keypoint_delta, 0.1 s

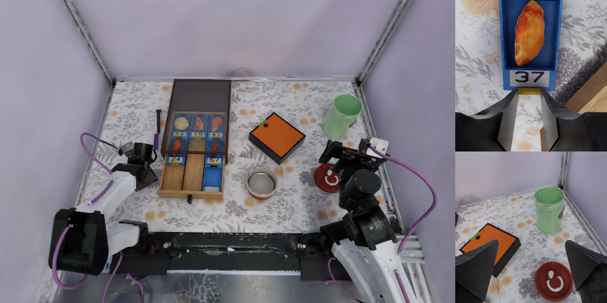R 321 675 395, 23 3 97, 97 10 -24, 87. L -321 921 400, -31 85 43, 82 2 57, 30. Camera 966, -2 87 49, 100 2 0

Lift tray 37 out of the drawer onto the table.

R500500500 L498510502472495490521496523
